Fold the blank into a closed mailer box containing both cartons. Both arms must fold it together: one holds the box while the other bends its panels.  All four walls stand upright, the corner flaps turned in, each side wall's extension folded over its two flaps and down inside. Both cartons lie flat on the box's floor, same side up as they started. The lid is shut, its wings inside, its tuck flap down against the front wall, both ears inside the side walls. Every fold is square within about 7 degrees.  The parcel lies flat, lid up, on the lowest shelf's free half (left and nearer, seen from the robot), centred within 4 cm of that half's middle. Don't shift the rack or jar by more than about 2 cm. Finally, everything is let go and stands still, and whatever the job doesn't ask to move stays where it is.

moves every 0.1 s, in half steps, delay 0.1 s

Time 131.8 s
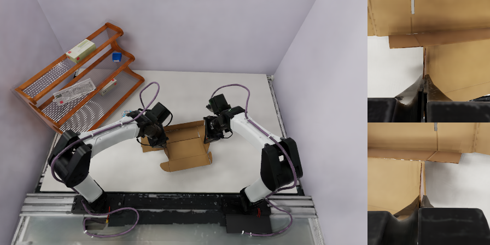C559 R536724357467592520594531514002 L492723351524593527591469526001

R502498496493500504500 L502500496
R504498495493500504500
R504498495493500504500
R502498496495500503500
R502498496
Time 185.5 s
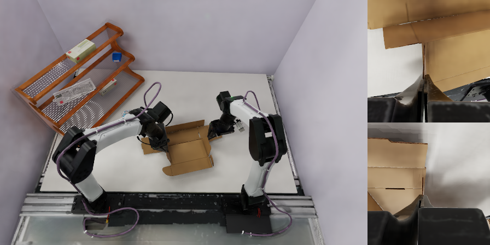C559 R544736366484598492535498406001 L494724346530595512592468523001

R491490516503444501500
R492488513503440501500
R489488512503440501500
R489488512503438501500
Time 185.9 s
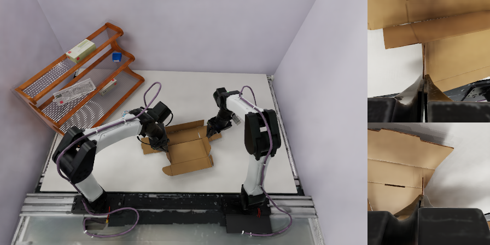C559 R543736368485598487555497417001 L494724346530595513592468524001

R488488511503438501500
R487488509503438501500
R487488509503440501500
R486488507503440501500
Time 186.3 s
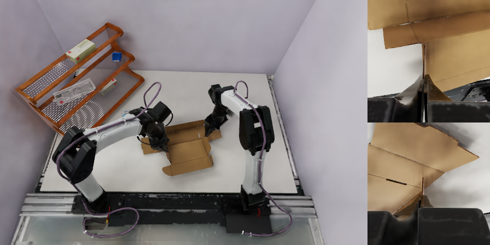C559 R541736370489598484575498434001 L494724346530595513592468524001

R486488507503440501500
R486488507503440501500
R484490508501440502500
R484490506501440502500
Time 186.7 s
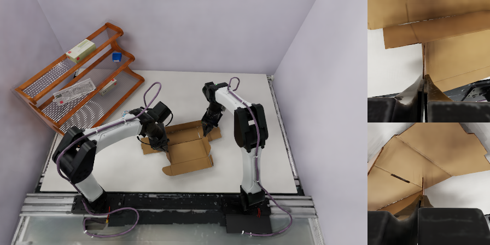C559 R539736372493598482590499456001 L494724346529595512592468524001

R484490506501440502500
R484490501501440502500
R482490502501440502500
R482490502500440500500
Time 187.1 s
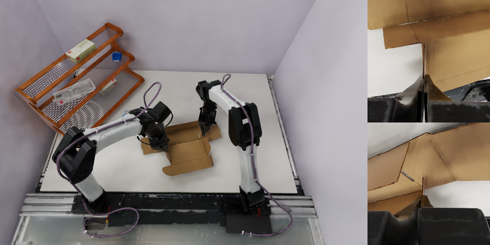C559 R537736372497598481598499480001 L494724346529595512592468524001

R483490499500440500500
R483490499500442500500
R484490498501442502500
R484490498501444502500
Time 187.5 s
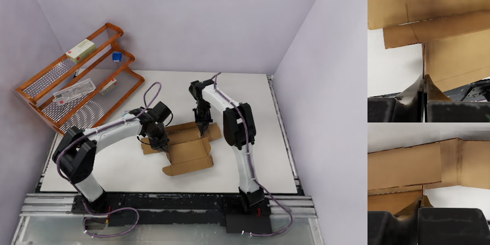C559 R534736372502598480600499507001 L494724346530595512592468524001

R483490499501444502500
R487490502501458502500
R489490502501472502500
R495490503501486502500
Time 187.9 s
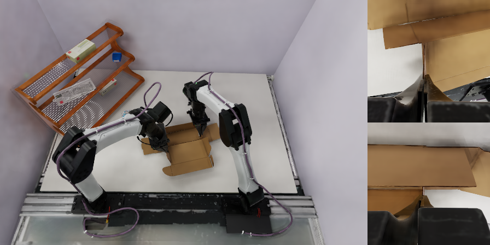C559 R533736371506598481596500529001 L494724345530595512592468524001

R495490503501492502500
R495490503500494500500
R495490503
R494490502
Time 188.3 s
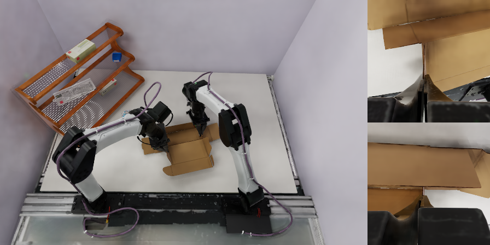C559 R533736372507598481595500532001 L495724346531594512591467523001

R493492500 L496502498
R493494500 L496504498
R493496500 L496502498
R494498502 L496502498
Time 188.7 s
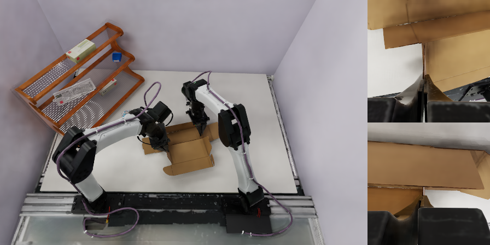C559 R533735372508598481594499534001 L495724346531594512591467523001

R494500502 L496502498
R494500502 L496502498
R496500501 L496502498
R496500501 L496502498
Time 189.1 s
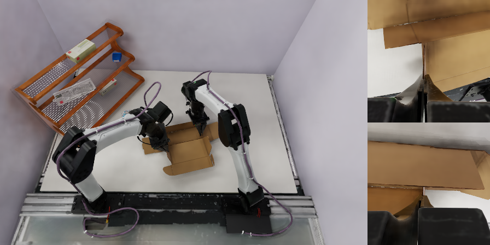C559 R533735372508598481594499534001 L495724346531594513591467523001

R496500501 L496502498
R496500501 L496502498
R496500501 L496502498
L496502498
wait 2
R497498499501500502514
R497498499501500502512
R500498500501500502510
R512500504504500495500
R519500507504500492500
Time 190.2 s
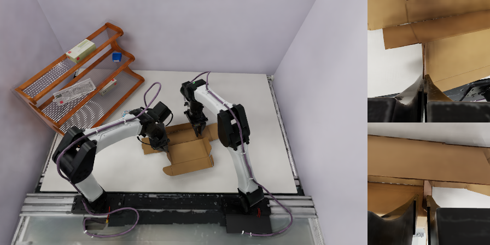C559 R530735371503598479594504534013 L494724346531594512591467523001

R519500507504500492500
R518500505503500493512
R516498502503500493512
R512498499501500494509
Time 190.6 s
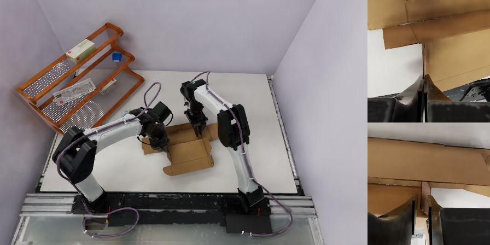C559 R530735371505598480594502534020 L494724346531594512591467523001

R508498497
R505498497
R502498496
R501498497
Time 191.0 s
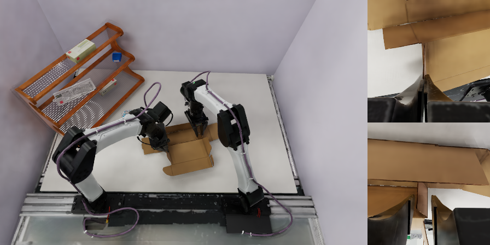C559 R531735372507598481594500535024 L494724346531594512591467523001

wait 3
R506498501
R514498503
R521498506
R525496509
R530496513
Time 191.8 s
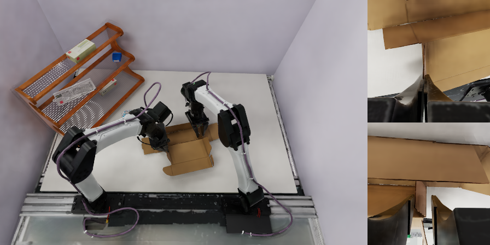C559 R532735371507598480594500534024 L494724346531594512591467523001

R530498513
R524498511
R516500509
R499500506
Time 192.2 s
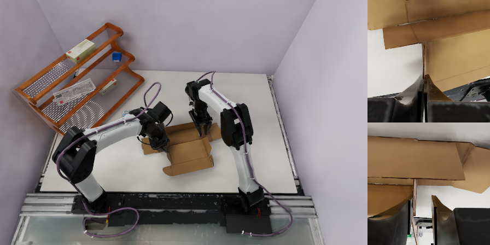C559 R536735372507598480595500532024 L494724346530594512592467524001

R487498502
R487486502513498506500
R491472504524504508500
R493458504537508512500
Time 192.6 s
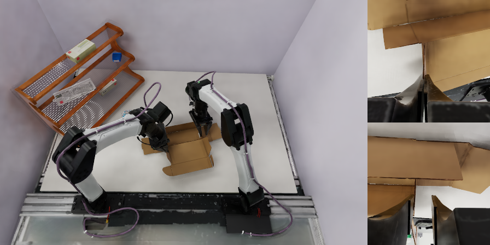C559 R536735371506598481595500532024 L494724346530594512592467524001

R491448511543510515500
R488452518546510515500
R484462520545512513500
R486480526535492513500
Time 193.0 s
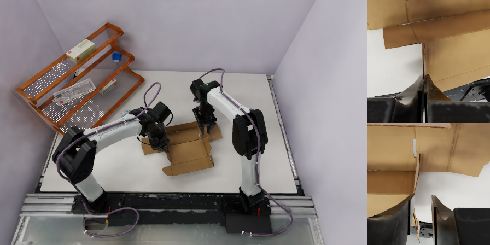C559 R537726369500600499596500527024 L494724346530594512592467524001

R485492532527472511500
R485500539521456510500
R490506535516444509500
R492502532514438510500
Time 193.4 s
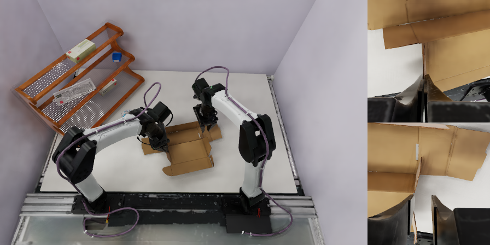C559 R537723371495599511594501535024 L494724346530594512592467524001

R492496532515436512500
R489492531516434513500
R492492532516434513500
R493494533515434512500
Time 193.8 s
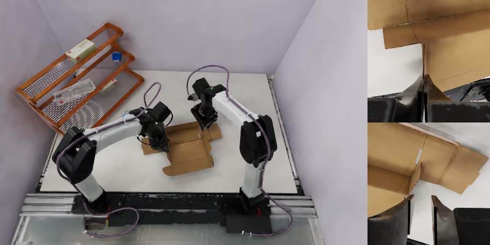C559 R536723373489598513581501559024 L494724346530594512592467524001

R494496535513434513500
R493498533513436513500
R492498534512436514500
R489498534511438512500
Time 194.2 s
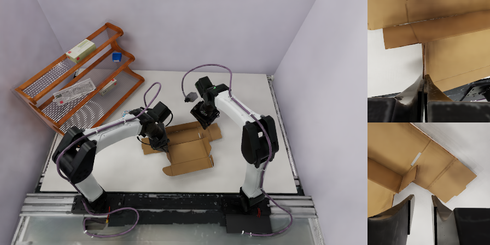C559 R537722376481597513562502579024 L494724346530594512592467524001

R487500535507438510500
R484500537506438508500
R484502537503440508500
R486514533499440506500
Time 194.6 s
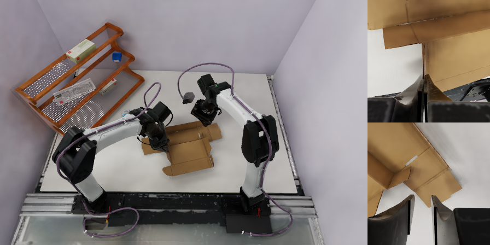C559 R537720379475596511540499592024 L494724346530594512592467524001

R489520527495442503500
R491518525495442503505
R491516525496442505505
R492514517494456506500
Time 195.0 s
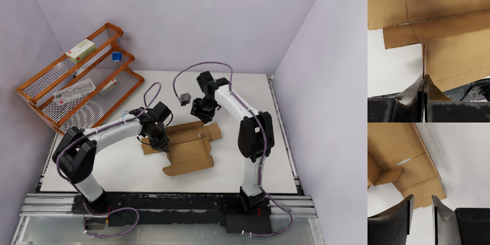C559 R536721383474596505516499599027 L494724346530594512592467524001

R492516517494456506500
R491516518493454504500
R489516517494462506500
R489518517493458504500
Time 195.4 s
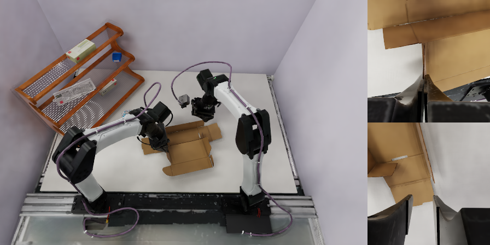C559 R536721385473596500497499600029 L494724346530594512592467524001

R493518514493454504500
R493516514493462504500
R494518509492474506500
R496518501492484506500
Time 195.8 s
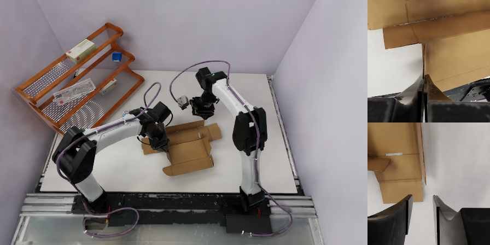C559 R535721387474597495480499598029 L494724346530594512592467524001

R494516502493490507500
R492516506493494507500
R492516506493494507500
R493516504494496506500
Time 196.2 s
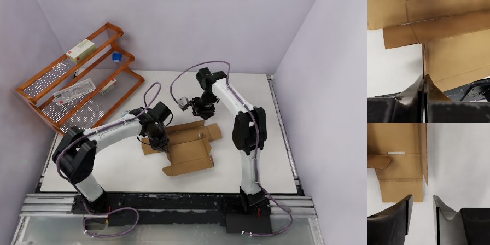C559 R535721387474596493476501597029 L494724346530594512592467524001

R496512501
R497504499
hold
hold
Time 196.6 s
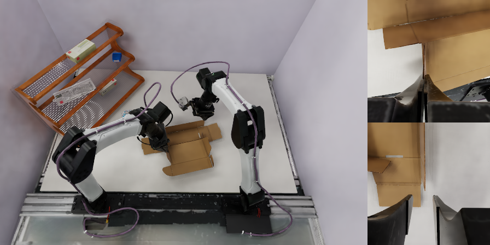C559 R535723388471595491475502597029 L494724346530594512592468523001

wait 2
R502514499496502498500
R502528499492502496500
R503542498488502496500
R504550499487502494500
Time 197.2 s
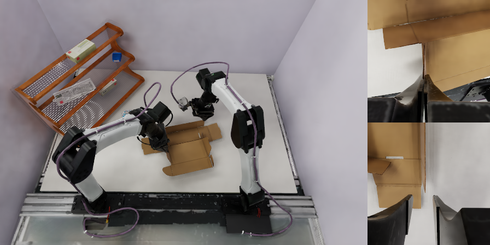C559 R535725387472595489474504597029 L494724346530594512592468523001

R503546501488502496500
R502540503489500498500
R499522503494500499492
R499510503497500499492
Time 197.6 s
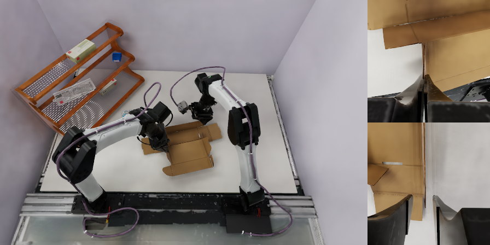C559 R535733387474595482475511596028 L494724346530594512592468523001

R500500500500500500483
R499496498500500500489
R499496498500500500482
R499496498500500500489
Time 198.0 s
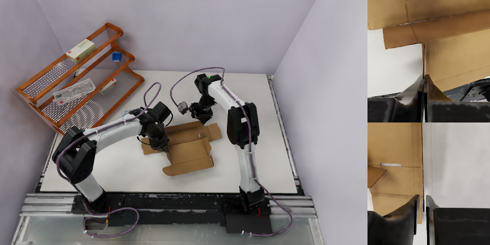C559 R535734387474595481475512596008 L494724346530594512592468523001

R499496496509500503495 L499500503
R499498496521500506500 L501500504
R501498490529500507500 L500500507
R500498493532500508500 L499500510
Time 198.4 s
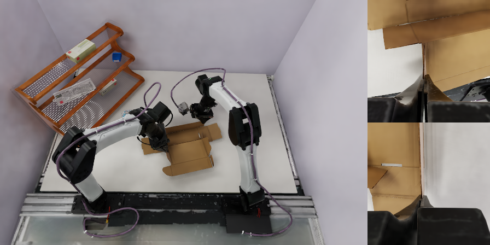C559 R536734386473595485475508597001 L494724346530594512592468523001

R499498496533500507500 L499500513
R501498497533500507500 L498500516
R500498500526502502500 L500500514
R501498504517502501500 L500500514
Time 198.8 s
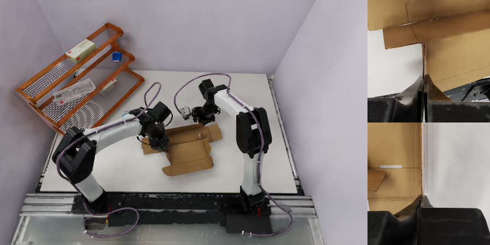C559 R536734384468595498475494597001 L494724345531594512592467522001

R499498506502514496500 L501500509
R498498508491526494500 L502500506
R498498508483536492500 L502500503
R497498509476542489500 L503500501
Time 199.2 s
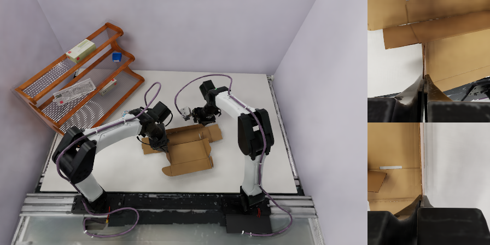C559 R536734384468595499480494598001 L494724346531594512592467521001

R500502500482548491500 L503500498
R500502493488554493500 L505500497
R502500489496558493500
R502500489498560494500
